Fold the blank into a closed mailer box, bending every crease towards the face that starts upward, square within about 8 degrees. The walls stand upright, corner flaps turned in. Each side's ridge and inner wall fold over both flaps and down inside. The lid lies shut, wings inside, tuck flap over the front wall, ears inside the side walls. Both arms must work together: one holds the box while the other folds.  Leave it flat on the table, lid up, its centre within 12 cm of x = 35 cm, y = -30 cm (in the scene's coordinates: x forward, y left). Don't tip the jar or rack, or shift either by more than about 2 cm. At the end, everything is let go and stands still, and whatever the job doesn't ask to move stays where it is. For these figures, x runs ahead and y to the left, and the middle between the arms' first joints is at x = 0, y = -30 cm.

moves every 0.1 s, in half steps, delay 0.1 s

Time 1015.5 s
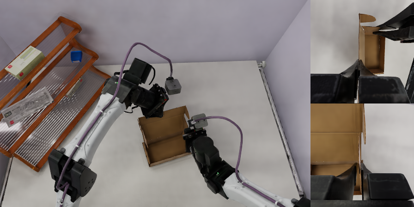C562 R531703330475539589596497528011 L509687337571570508529481406002

hold
hold
R498500500500500500508
R500500500500500500508
R500500500500500500506
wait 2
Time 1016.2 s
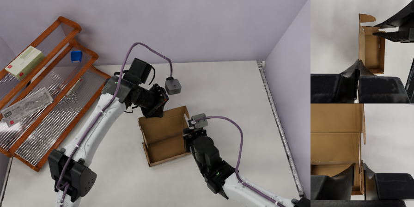C562 R531703330475539589596497528019 L509687337571570508529481406002

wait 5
R502496492
R505492484
R509490476
R513498469
R516514461492500494500
R516526457488500491500
R513518471488500491500
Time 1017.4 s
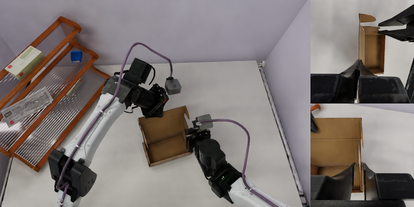C562 R532696328473533590596499529019 L509687337571570508529481406002

R513506485488500491500
R512496497488500493500
R508482506488498493500
R503464514492496496500
R501454518494494498500
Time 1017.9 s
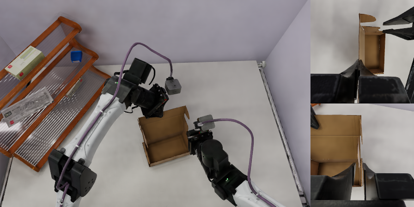C562 R533694327473536589596499529019 L509687337571570508529481406002

R499464516494492498500
R497474516492492496500
R495480518492490496500
R493480518492490496500
R491496522492492494500
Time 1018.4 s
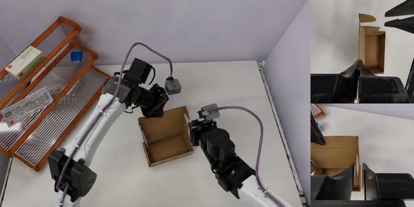C562 R533684331470535589595502531019 L509687337571570508529481406002

R489512524492494492500
R487528523490494492500
R487532521490496492500
R489520522494496494500
R489510522496498496500
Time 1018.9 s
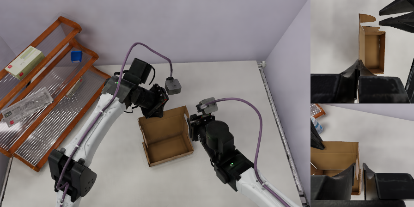C562 R532685335469538587594501533019 L509687337571570508529481406002

R491508524
R489508526
R491508522
R491504518
R493498514
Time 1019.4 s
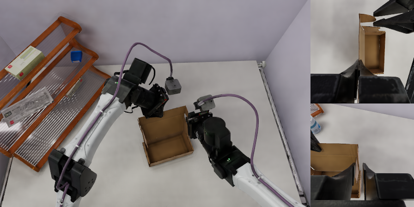C562 R532687337469539587594501533019 L509687337571570508529481406002

R493496514
R493496514
R493498514
R494498510
R496502506
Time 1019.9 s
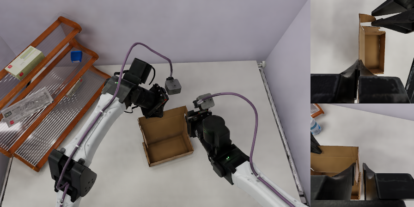C562 R531686338469539587594501534019 L509687337571570508529481406002

hold
hold
hold
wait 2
R498500498500502500494
R496500498502504498494
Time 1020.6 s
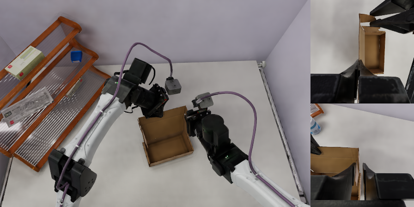C562 R531686339469539586594500534018 L509687337571570508529481406002

R496500498502506498491
R496500498502506498495
R494500496500508498500
R494500496500508498500
R494500498500510498500
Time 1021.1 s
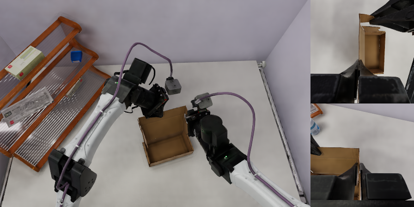C562 R530686339470539587595499532008 L509687337571570508529481406002

R496504496500510496500
R496506494498510496500
R498506494498512498500
R498504494498510498500
R502506494498508500500
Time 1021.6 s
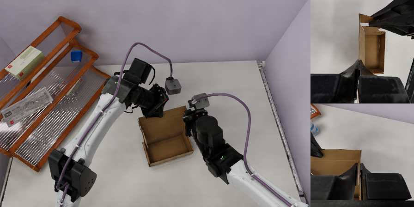C562 R529685339474538589595497530008 L509687337571570508529481406002

R502508494496506500500
R502510494496506500500
R502510494496506500500
R500510494
R500508494
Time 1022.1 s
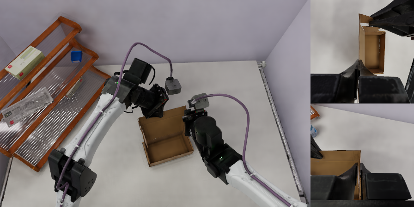C562 R529685339476537590596496527008 L509687337571570508529481406002

R502508494
R502506496
hold
hold
hold
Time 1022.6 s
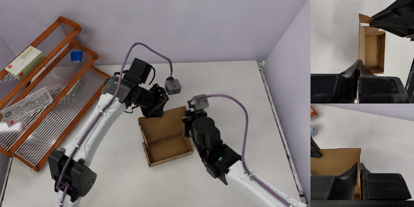C562 R529686338478539589597497526008 L509687337571570508529481406002

hold
R500500500
R502498500
R502498500500498500512
R504498500500498500512
R504498500500498500508
hold
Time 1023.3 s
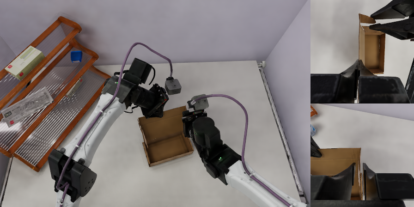C562 R529686338478539589597496526019 L509687337571570508529481406002

hold
hold
hold
hold
hold
hold
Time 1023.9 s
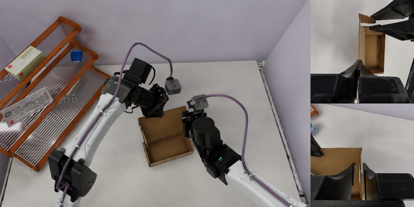C562 R529687338476539589596497527019 L509687337571570508529481406002

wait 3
R504498500
R506498502502496502500
R508500502
R508502502500494502500
R506506500500492502500
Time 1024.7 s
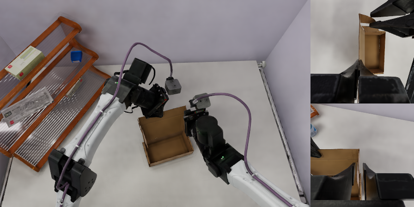C562 R530686339476539589596497527019 L509687337571570508529481406002

R506508500498492502500
R502510498498492502500
R502512496498494502500
R500512494498494500500
R500512494
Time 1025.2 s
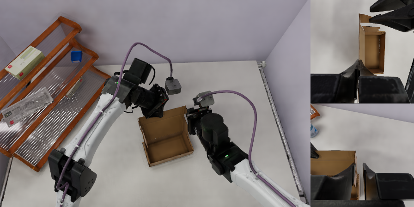C562 R532685340473539588595499530019 L509687337571570508529481406002

R500514494498496500500
R502516494
R502516496
R502514496
R500506500
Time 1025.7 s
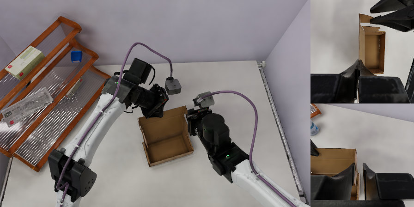C562 R532686339471540587595499532019 L509687337571570508529481406002

hold
hold
hold
hold
hold
